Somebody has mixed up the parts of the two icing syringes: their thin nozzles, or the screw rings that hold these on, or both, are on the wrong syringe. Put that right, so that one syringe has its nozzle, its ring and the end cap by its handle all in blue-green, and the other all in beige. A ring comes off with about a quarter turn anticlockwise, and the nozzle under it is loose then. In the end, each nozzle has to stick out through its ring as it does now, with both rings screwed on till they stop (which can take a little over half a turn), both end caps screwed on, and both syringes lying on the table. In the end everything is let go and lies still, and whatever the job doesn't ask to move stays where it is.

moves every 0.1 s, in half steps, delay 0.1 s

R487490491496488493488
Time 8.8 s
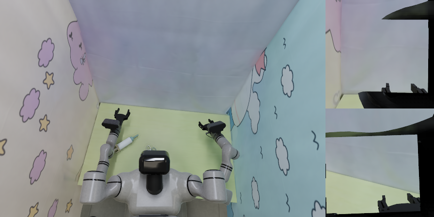C562 R573793387478558578596498528062e571754274 L437793408515527595599499485062e422756278

R477480481492476484488
R474474478491470480493
R473476476489468480500e562472515
R471476476489468480500e561468522 L510504491490502509500
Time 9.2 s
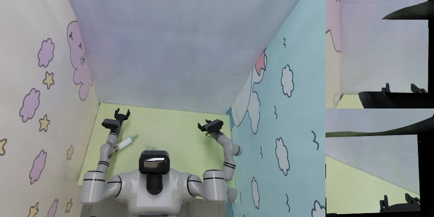C562 R569789383472565570589491544052e577751276 L437793408515527595599499485062e419754279

R476474477491468480500 L520508482482504517500
R474474478491470480500 L489504482477504533500
R472474478491470480500 L483508484473502532500
R472474478489468480500 L508502483473508525500
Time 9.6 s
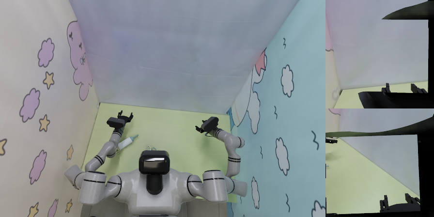C562 R563784378467574558575483564052e587745282 L443796404514542589598509480062e400743290

R472472478489468480500 L512504481471508524500
R472470478491468480500 L509502479470510522500
R471474476491468480500 L511502477470510520500
R474474478491470480500 L506502476470510520500
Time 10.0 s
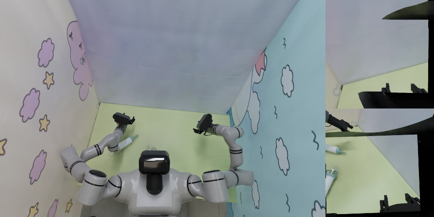C562 R557779373467583544556480580052e594737292 L446798398511563577593520470062e394729307

R472472478491468480500 L510502473470512518500
R472472478491468480500 L505502470470512518500
R472472478491470480500 L504502468470512518500
R472472478489470480500 L502502467469512516500
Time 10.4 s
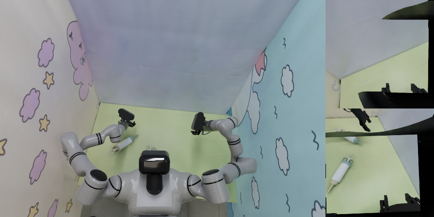C562 R551774367471591530533480592052e595729305 L448800391507581559587524456062e397716320

R472472478489468480500 L499502463469514514500
R474472478491468480500 L495504458468514512500
R472472478491468482500 L495504456468514512500
R472472478491468482500e481436554 L494504450468516512500
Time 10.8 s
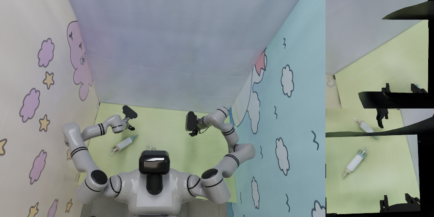C562 R545769362479596517509485598052e592719318 L447802382503593537578520441062e401706327

R472472478491468480500e480428551 L493504448468516510500
R475472484491472482500 L488506445469514508500
R478476485492476485500 L492506451475514506500
R482482486495480487500 L496506460481512505500
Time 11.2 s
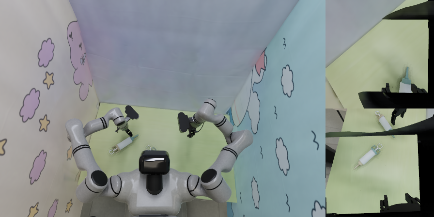C562 R540764358490599507486492599052e587708327 L445803371499599515569511429062e405702330

R484486487496484491500e488450518 L496504468484508504500
R487490491496488493500e497448511 L497504472488506501500
R494488500499492494500 L498502478490506501500
R493492496499492496500 L498502482492506502500
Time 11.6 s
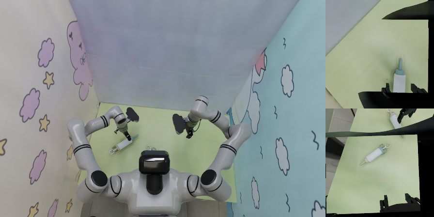C562 R537761355496600502475497597052e583700332 L444804364497600505564505423062e406702331

R495494495497494497500 L498502486494504501500
R495496495497494497500e495470505 L498502486494504500500
R495496495499494496500e499466502 L497502486494504501500
R496492499499496496500 L497502486494502501500
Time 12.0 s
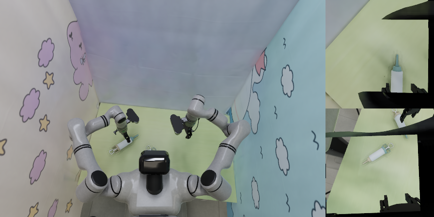C562 R536761354498600500471499596052e581696333 L443804361497600500561502421062e406703331

R495494497499496496500 L499502488494504501500
R495496497 L500500494
R498500499e502490500
Re504492499
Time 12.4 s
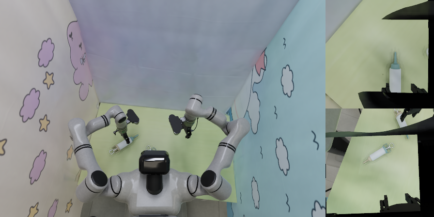C562 R535760354500600500469500595052e580694334 L442804360496600497560500420062e407703332

hold
hold
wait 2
L500526500
L500552502
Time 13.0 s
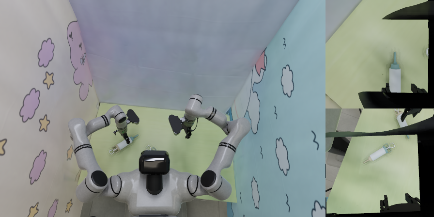C562 R535760354501600500469500595052e580693334 L443805360496600497560500420062e407704332

L501560498
L503552497
L503534497
L501528498
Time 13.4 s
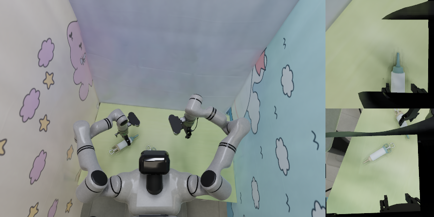C562 R535760354501600500469500595052e580693334 L443815360496600497560500420062e409710331

L500528500
L499526496
L501520498
L500516498
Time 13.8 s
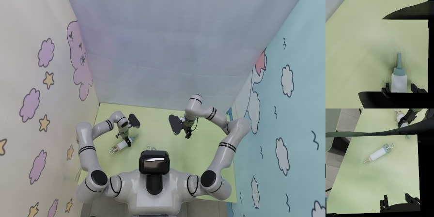C562 R535760354501600500469500595052e580693334 L443820360496600497560500420062e411714331

L498516499
L498514499
L500514500
L500514500
